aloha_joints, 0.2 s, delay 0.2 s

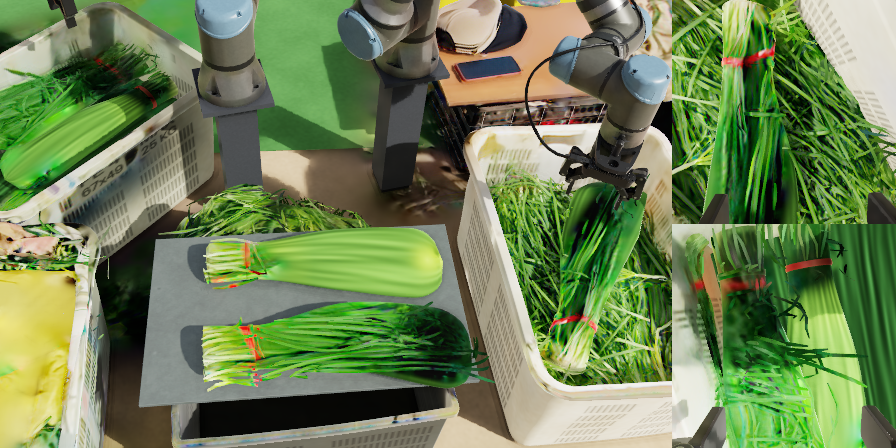R joints -199 -91 -130 -47 90 138, -254 -554 487, 0 0 -100, 92 39 0, 87. L joints -57 -112 -109 -48 92 -287, 539 401 455, 0 0 -100, -65 -76 0, 88. Camera 1280 -354 1481, -61 19 -77, 27 96 3
[-1.001, -1.963, -1.900, -0.844, 1.599, -5.016, 1.00, -3.466, -1.590, -2.272, -0.824, 1.579, 2.413, 0.99]

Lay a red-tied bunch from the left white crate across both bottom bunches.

[-0.993, -2.148, -1.833, -0.727, 1.598, -5.008, 1.00, -3.466, -1.591, -2.272, -0.824, 1.577, 2.412, 1.00]
